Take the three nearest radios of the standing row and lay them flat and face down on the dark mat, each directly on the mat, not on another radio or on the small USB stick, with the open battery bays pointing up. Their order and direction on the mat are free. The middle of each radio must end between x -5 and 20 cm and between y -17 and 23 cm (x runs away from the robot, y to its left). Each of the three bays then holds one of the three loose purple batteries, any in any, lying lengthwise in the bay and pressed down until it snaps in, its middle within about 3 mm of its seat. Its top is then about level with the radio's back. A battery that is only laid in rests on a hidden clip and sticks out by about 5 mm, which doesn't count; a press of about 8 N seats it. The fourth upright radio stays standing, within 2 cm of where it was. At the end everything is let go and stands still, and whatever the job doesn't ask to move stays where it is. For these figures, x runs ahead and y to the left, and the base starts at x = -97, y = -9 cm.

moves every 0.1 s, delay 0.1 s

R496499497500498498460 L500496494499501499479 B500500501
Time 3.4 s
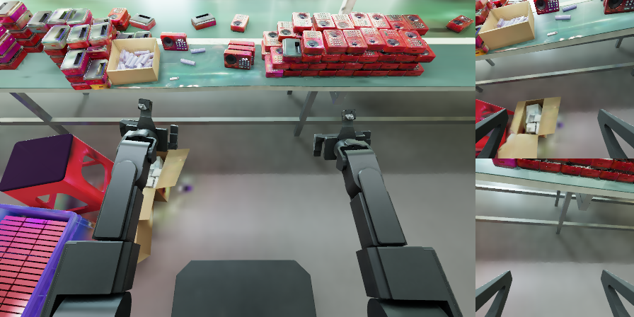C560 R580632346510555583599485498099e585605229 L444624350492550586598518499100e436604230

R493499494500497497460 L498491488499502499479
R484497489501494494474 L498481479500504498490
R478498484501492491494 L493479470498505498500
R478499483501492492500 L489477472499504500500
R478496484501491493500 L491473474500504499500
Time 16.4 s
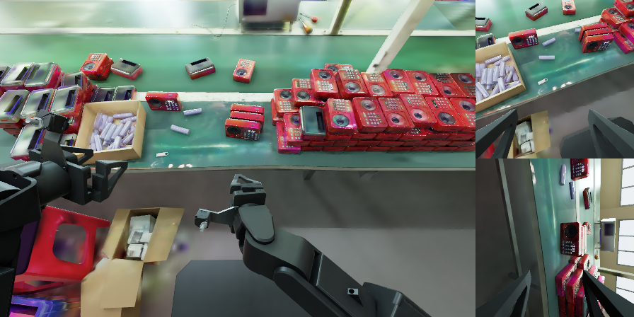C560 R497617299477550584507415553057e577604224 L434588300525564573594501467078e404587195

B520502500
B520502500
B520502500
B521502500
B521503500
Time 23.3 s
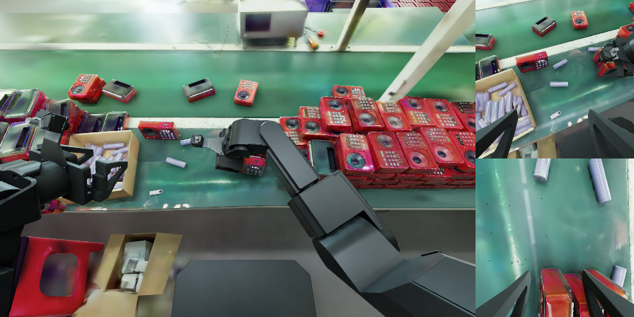C559 R485636329468593517513486598057e555597267 L433589304526564572594501465078e401589199

R505501499491501502500
R508501498493501501500e509496507
R505502499496501500500e510496507
R511504501
R510503500
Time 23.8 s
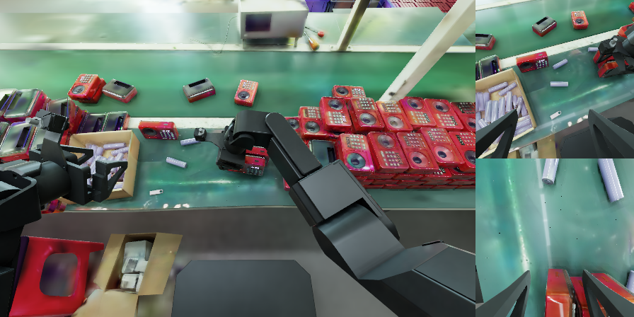C559 R486635329465593508513496599057e555595270 L433589304526564572594501465078e401589199

R513503499
R515503499
R513503499e516498501
R509504498e513498501
R509505499
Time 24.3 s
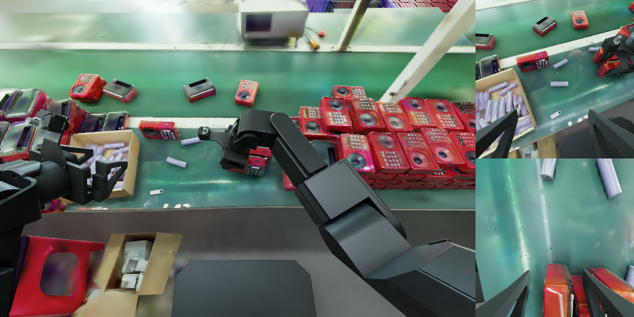C559 R488635329464593508513496599057e558595270 L433589304526564572594501465078e401589199

R505504499
R505504499
R506504499
R505504499
R505503499
R504503498
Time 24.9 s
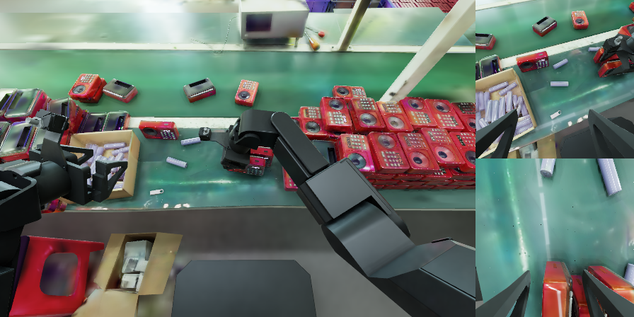C559 R489635329465593509512495599057e559594271 L433589304526564572594501465078e401589199

R504503498
R502503498
R501503498
R501503498
R502503498
R501503498
R501503498
R501503498
R501503498
R501503498
R501503498
R501503498499500500460
R501503498499500500460
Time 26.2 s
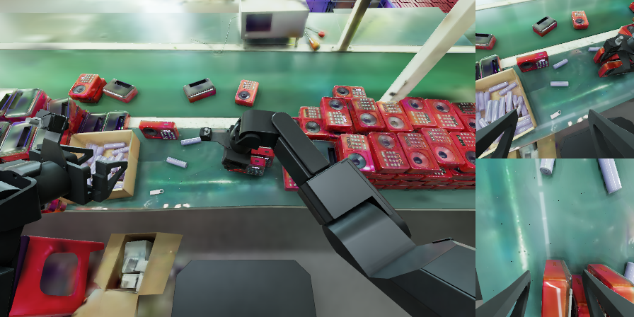C559 R489635329465593509513495599043e559595271 L433589304526564572594501465078e401589199

R502503498499501500460
R501503498499500500467
R501503498499500500467
R501503498499500500467
R500501497
R500499495
R495493489502500500490
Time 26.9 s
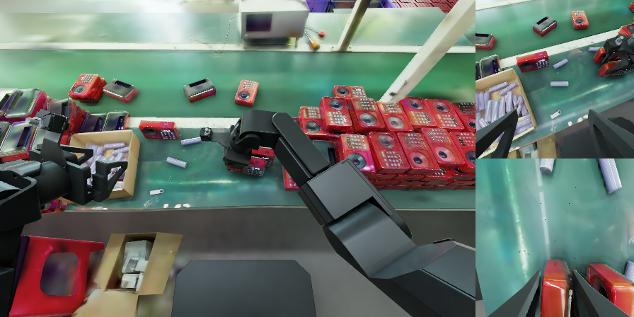C559 R490635328466594509513495599034e560595270 L433589304526564572594501465078e401589199

R489489484504499500490
R477487482510497501490e500507488
R466485485516496503490e497505491
R461487483519493502490
R457487483519494503490
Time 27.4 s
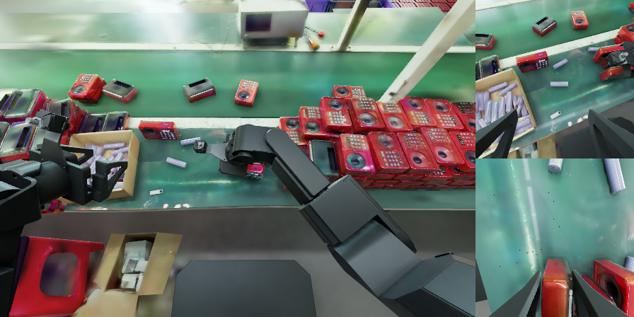C559 R486635323472592527513476596034e560598264 L433589304526564572594501465078e401589199

R455487483518494503490
R454487482518493503490
R451486481518493504490
R452486480517493504490
R452485481517493504490e482501500
